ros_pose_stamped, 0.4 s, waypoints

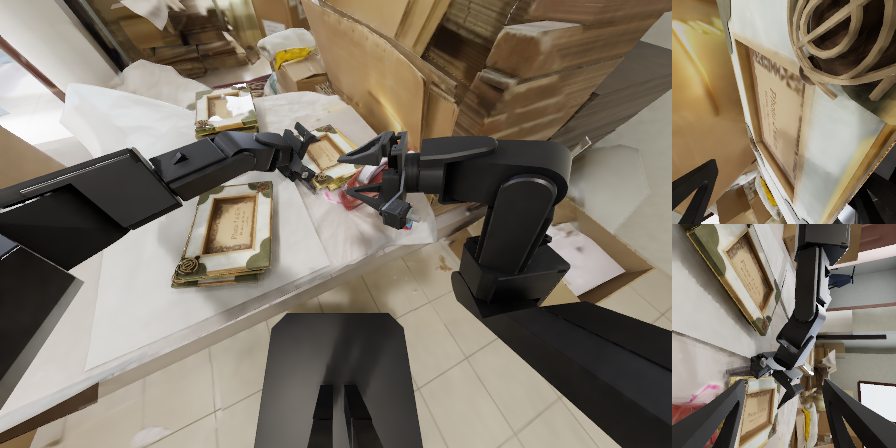R 447 -3 205, 27 90 -34, 28 27 92, 59. L 682 96 56, 62 -57 -53, -28 47 -83, 99. Base. Camera 217 24 438, 50 -1 -86, 0 -100 2
right_pose: {position: {x: 0.4471, y: -0.0030, z: 0.2049}, orientation: {x: 0.198, y: 0.795, z: 0.572, w: 0.029}}
right_gripper: {position: 0.0595}
left_pose: {position: {x: 0.6818, y: 0.0961, z: 0.0557}, orientation: {x: -0.288, y: 0.827, z: -0.425, w: 0.230}}
left_gripper: {position: 0.0994}
base: {forward: 0.0000, left: 0.0000, turn_left: 0.000}

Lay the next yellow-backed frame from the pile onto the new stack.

right_pose: {position: {x: 0.4474, y: -0.0033, z: 0.2051}, orientation: {x: 0.198, y: 0.795, z: 0.572, w: 0.029}}
right_gripper: {position: 0.0598}
left_pose: {position: {x: 0.6836, y: 0.0957, z: 0.0720}, orientation: {x: -0.287, y: 0.804, z: -0.462, w: 0.238}}
left_gripper: {position: 0.0426}
